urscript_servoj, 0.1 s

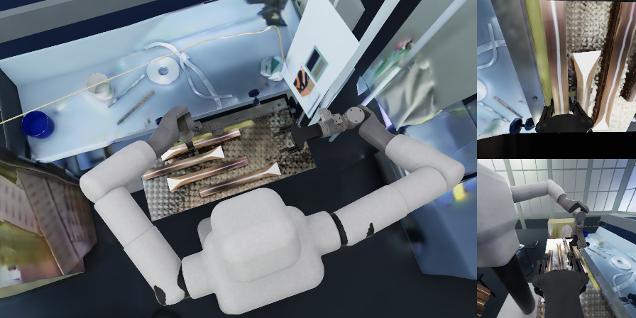R joints 74 82 -107 -97 81 -33 70, 304 -178 221, -1 100 0, 100 1 1, 50. L joints -101 19 128 -82 -55 45 -44, 443 111 15, 0 -1 -100, -100 -1 0, 32. Camera 48 52 1229, 23 -8 -97, -30 -95 1
servoj([1.2834, 1.4260, -1.8750, -1.7008, 1.4197, -0.5813, 1.2303]) # right
rq_move(79) # right
servoj([-1.7675, 0.3369, 2.2271, -1.4397, -0.9519, 0.7807, -0.7616]) # left
rq_move(143) # left

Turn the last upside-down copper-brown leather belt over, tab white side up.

rq_move(80) # right
rq_move(255) # left
